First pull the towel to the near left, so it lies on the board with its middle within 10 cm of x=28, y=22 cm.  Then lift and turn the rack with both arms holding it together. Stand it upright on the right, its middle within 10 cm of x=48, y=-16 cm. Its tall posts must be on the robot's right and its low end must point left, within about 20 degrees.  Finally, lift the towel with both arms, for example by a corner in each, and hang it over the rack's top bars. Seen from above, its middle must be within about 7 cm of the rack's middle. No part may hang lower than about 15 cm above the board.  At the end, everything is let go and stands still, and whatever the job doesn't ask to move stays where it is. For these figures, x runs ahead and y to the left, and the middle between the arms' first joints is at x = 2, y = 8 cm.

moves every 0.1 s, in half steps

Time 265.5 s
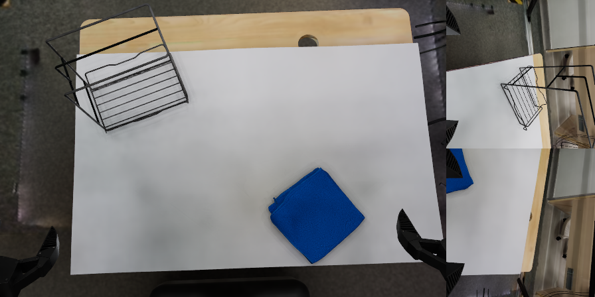C578 R584697271475559577595501530094e582658142 L415701262515562577598499481095e428658136

R499500516500500500460 L505502512496506504460
R498500532500500500460 L507502524493512510460
R496496542501488488460e574502538 L520500543491520516460e395512553
R496494542503478478465e596482541 L529504553487526521466e374516580
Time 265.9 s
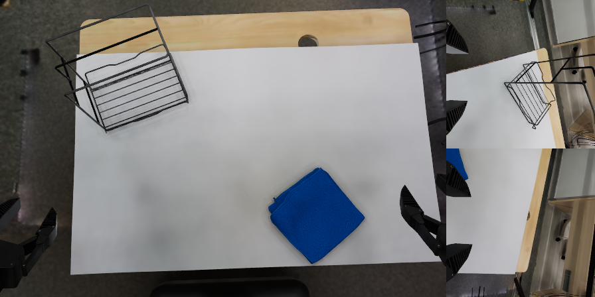C578 R584696277475560576594495535054e591659148 L417702268516569570596506471054e415660143

R494496536503472474481 L539504550487530521482
R494498534501474474491 L545502550487530519491
R490494537503472474500 L550508542487532517500
R490492537503472474500 L550506540489532517500e414490618
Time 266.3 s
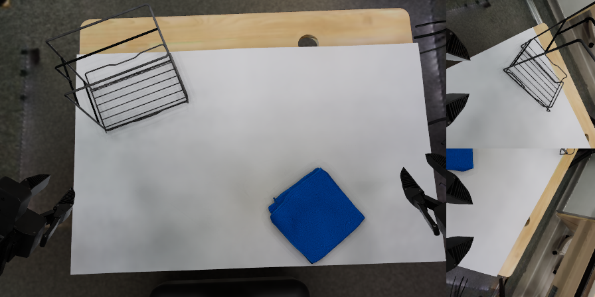C578 R582695284472564572582477552041e608655158 L426704276521579558586514450041e394662165

R488492535503472476500 L552512529487532515500
R488490535503472476500 L552512529487532515500
R488490533503472476500 L553514523487532513500
R486488533505470476500 L555512523489534511500e456456616
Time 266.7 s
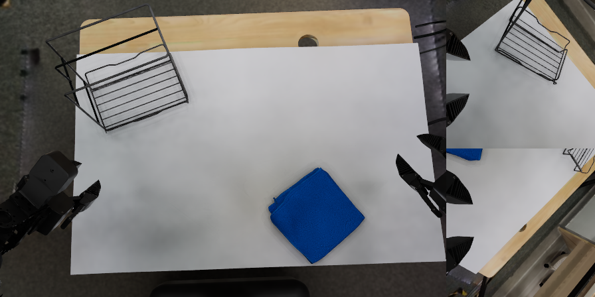C578 R580693291470568567564462567041e620649169 L437707281525586544570515430041e382658189

R482486531505470476500 L555514517489534511500e463446610
R481488529505470476500 L551514515489534511500
R479486527505470478500 L555514511488536509500
R481486525503470478500 L555512511490536506500
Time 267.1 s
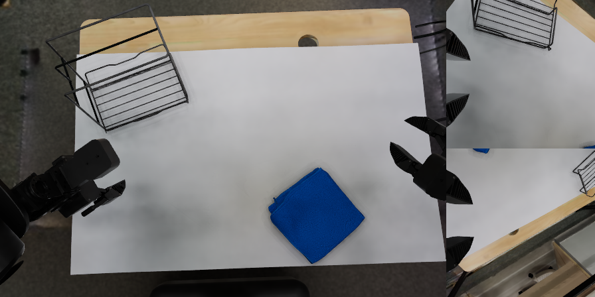C578 R575690297467571562540451577041e628641181 L449711283529591529549512413041e378650210

R479484525505470478500 L557512509490536504500
R477484525507470480500 L558516505490536504500
R477486521505468480500 L558516501490536502500
R477486521505468480500 L558516499490536501500
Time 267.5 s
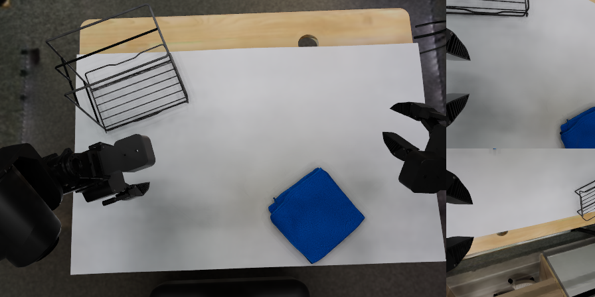C578 R570687301464573558517444581041e632635190 L460714283533593515527506404041e381649223

R477486521507470480500 L554516499492536500500
R475486519507470480500 L556518495492536498500
R473486517507468482500 L556518493490536497500
R473484519507468482500 L554518493490536497500
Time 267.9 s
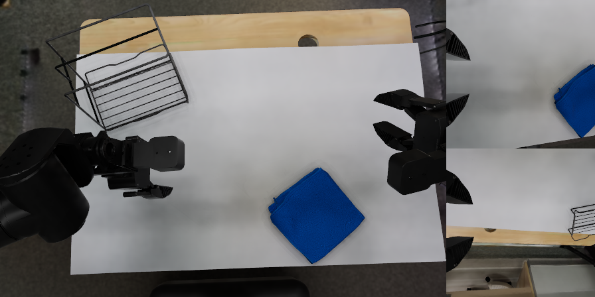C578 R564684305462576552486440578041e634627201 L473717281537593497497498400041e387649234

R475484519507468482500 L552520493492534494500
R473482519509466482500 L554520491492534492500
R473484517509468484500 L552520489492534490500
R471484517509468484500 L552518489494534490500
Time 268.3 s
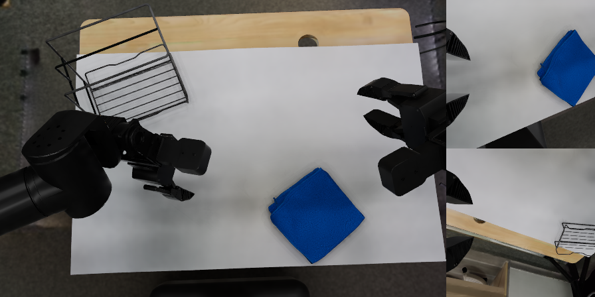C578 R557681308459578547460439568041e634620211 L485721279540590482471494405041e394652241

R471484517509466484500 L551520487493534488500
R471484517509466486500 L553520485491534486500
R473484517509468486500 L549522486491532486500
R471484515511468485500 L551520485493530486500
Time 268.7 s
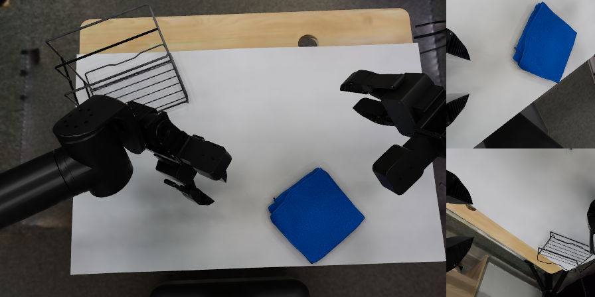C578 R550678311457580541438440551041e632613221 L496724276543584467447493415041e402656246

R469484516511466487500 L551522481493530484500
R469486516511466487500 L549524478493530482500
R485490513508482492500 L547526478493528480500
R498496506 L549524478491528480500
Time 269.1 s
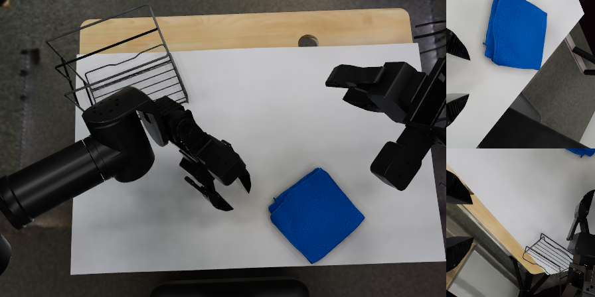C578 R545676313455581538426442536041e630607229 L507727271545576453429499430041e412661250

L551526473493520486500
L553528471496510492500
L549526470498506496500
L543524472
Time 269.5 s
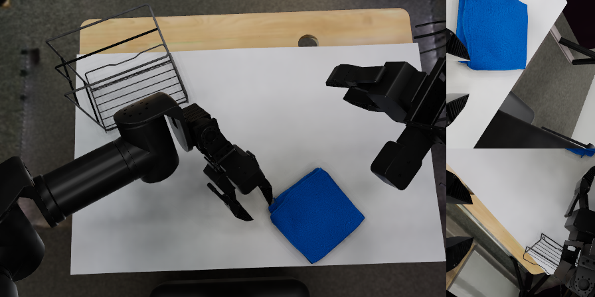C578 R545676313455581538426442536041e630607229 L518732266546572448424502435041e422666251

L533520476e523522489
L517512485e513516489
L515510489
L516512493
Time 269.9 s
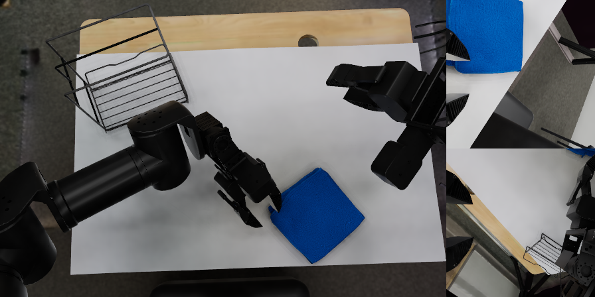C578 R545676313455581538426442535041e630607229 L522735263546572448424502436041e425669250

L515512489
L512512491
L510512492
L508510492
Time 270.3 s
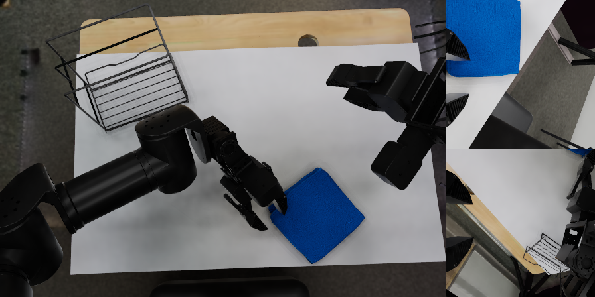C578 R545676313455581538426442535041e630607229 L525736262546572448424502435041e427670250

L506510494
L506508494
L508508494
L506508494
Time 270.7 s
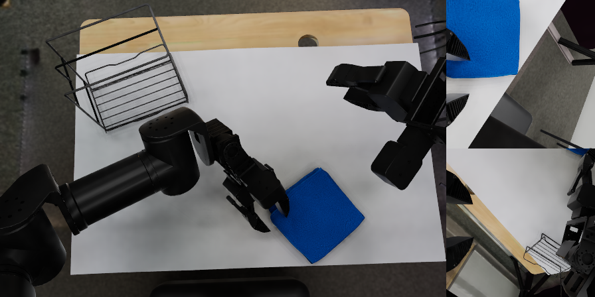C578 R545676313455581538426442535041e630607229 L526737261546572448424502435041e428670249

L502506496
L500504498
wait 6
L498504502
L496506506
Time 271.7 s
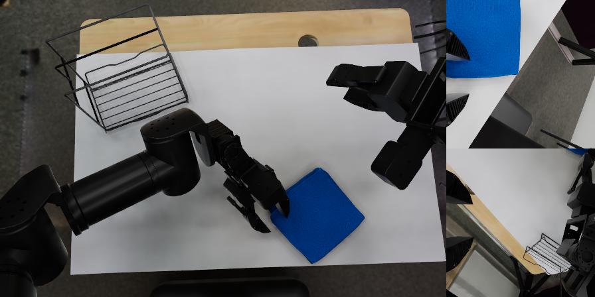C578 R545676313455581538426442535041e630607229 L526738261546572448424501435041e429671249

L494506508
L496506508
L496506508
L497504510
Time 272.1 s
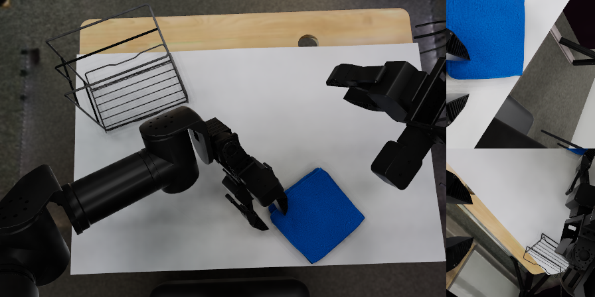C578 R545676313455581538426442535041e630607229 L525740262546572448424501435041e430671250

L495504510
L496506506
L498506504
L500508502
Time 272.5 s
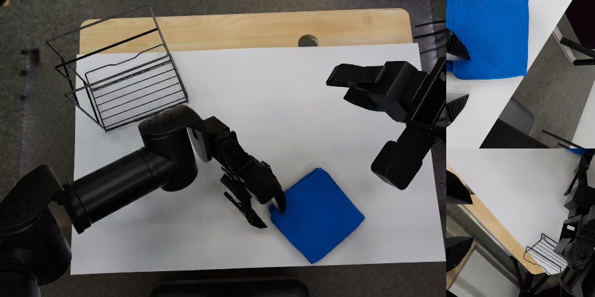C578 R545676313455581538426442535041e630607229 L525741263546572448424501435041e430671250

L500510500
L500512500
L500512500
L500512500
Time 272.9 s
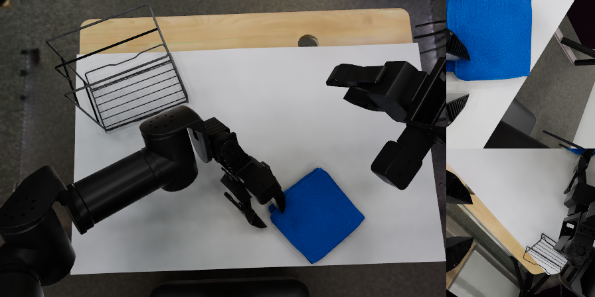C578 R545676313455581538426442535041e630607229 L525744263546572448424501435041e432671249

L500512500
L500510500
L500512500
L500500500
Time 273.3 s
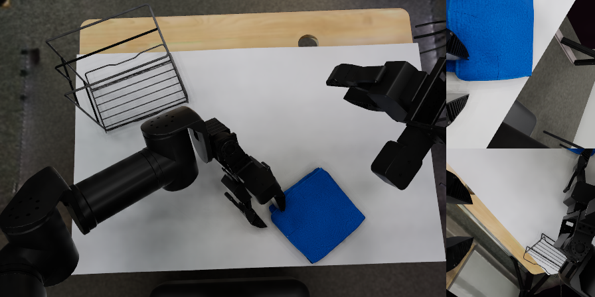C578 R545676313455581538426442535041e630607229 L525745264546572448424502436041e433672249

L500500500
hold
hold
L498502500500500500460
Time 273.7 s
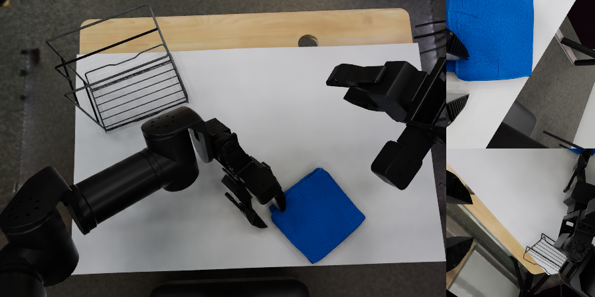C578 R545676313455581538426442535041e630607229 L525745263546572448424502435036e433672249

L498502500500500500460
L496502500500500500469
L494506502500500502487
L494506502500500502491
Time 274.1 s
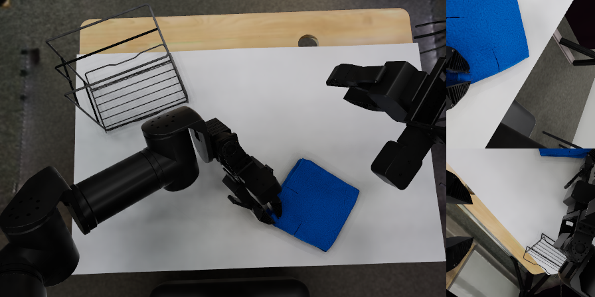C578 R545676313455581538426442535041e630607229 L526744263546571447423502436009e433672249

L494506502500500502491
L496504500500500502492
L496504500
L496502500
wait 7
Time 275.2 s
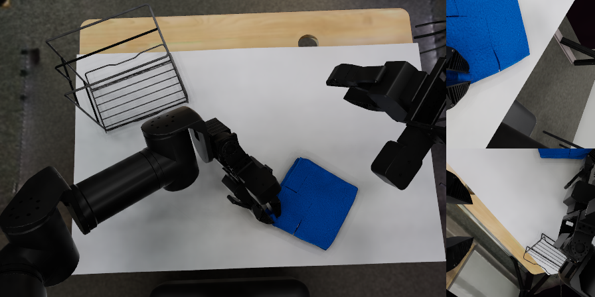C578 R545676313455581538426442535041e630607229 L525745263546572448423502436009e433672249

L496488500
L494472498500498500492
L476464491500488498492
L461460486500482496492
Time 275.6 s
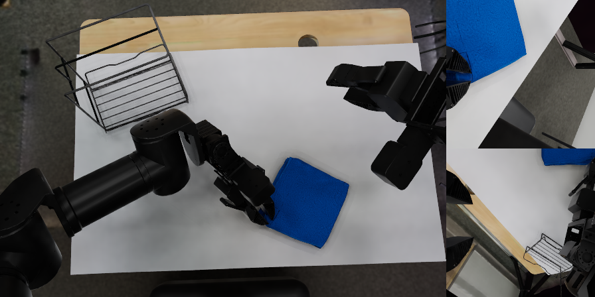C578 R545676313455581538426442535041e630607229 L522742263547573449426501433009e426671248

L451470476500478496492
L453478472500476496492
L448484471500476496492
L447486473500476496492
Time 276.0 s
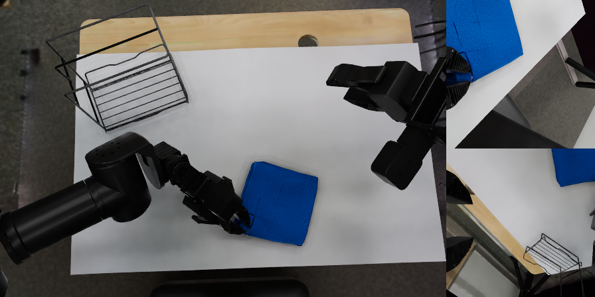C578 R545676313455581538426442535041e630607229 L508739258556573460441501419009e405668237

L447488473500474496492
L447490475500474496492e432484429
L447490473500474496492e438482427
L447492475500472498492
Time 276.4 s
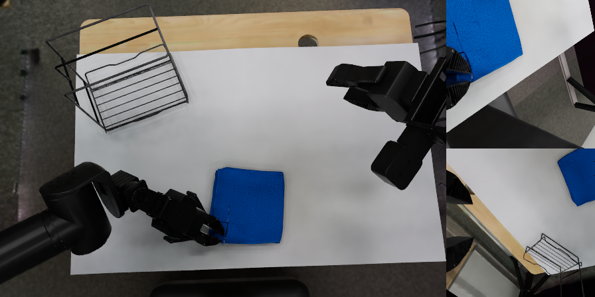C578 R545676313455581538426442535041e630607229 L495739253563573473459502409009e391664223

L447492475500472498492
L447494475500474496492
L445496475500472496492
L445496477500470498492
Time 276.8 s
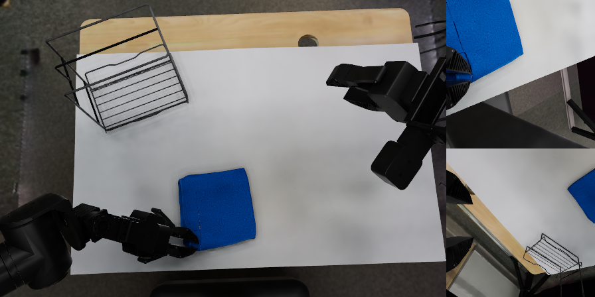C578 R545676313455581538426442535041e630607229 L482740249567573487479502402009e381654212

L443496481498480498492
L443496487500490496492
L440500499
L436504499
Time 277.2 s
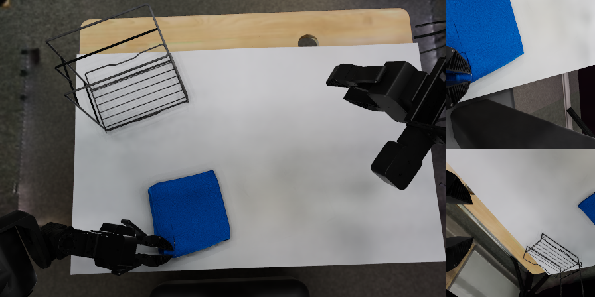C578 R545676313455581538426442535041e630607229 L469741245569572491486502401009e375645206

L438510503
L438516503
L466508504500500500532
L492502502500500500532
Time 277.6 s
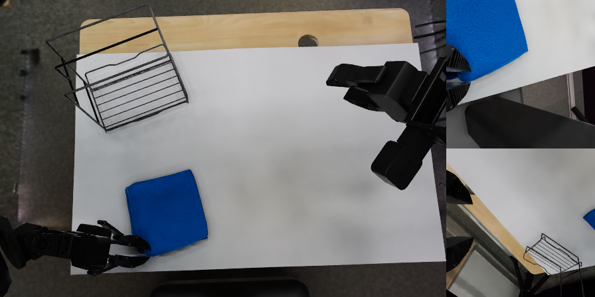C578 R545676313455581538426442535041e630607229 L458743245568573491485502401021e374642204

L506496504500500498527
L508494506500498498511
L508494506
L508492506
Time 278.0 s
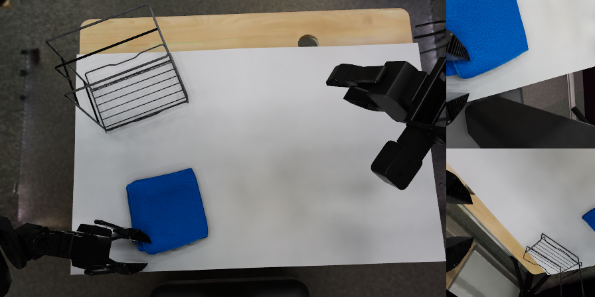C578 R545676313455581538426442535041e630607229 L458743245568573491486501401039e374642204

L506494504
L504496504
L504478504
L502462502
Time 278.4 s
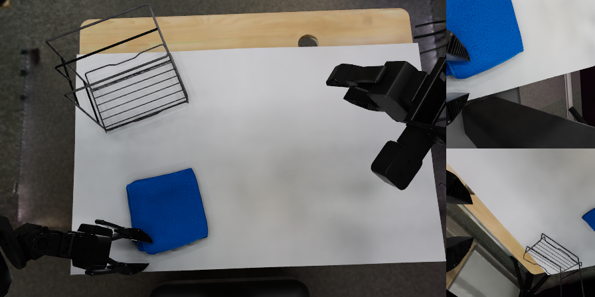C578 R545676313455581538426442535041e630607229 L459741245569572491486501401039e374640204

L498432504
L498408502
L500438504
L500480502
